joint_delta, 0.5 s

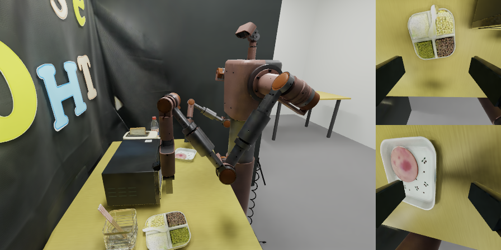R joints 96 -93 -77 -113 20 113 17, 312 -253 75, 14 37 -92, -32 -86 -40, 78. L joints -120 -86 102 -112 -15 141 -20, 447 419 222, -1 2 -100, 0 -100 -2, 78. Camera 438 981 652, -10 -93 -34, -99 11 0

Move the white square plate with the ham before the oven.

R492494496507498485508460
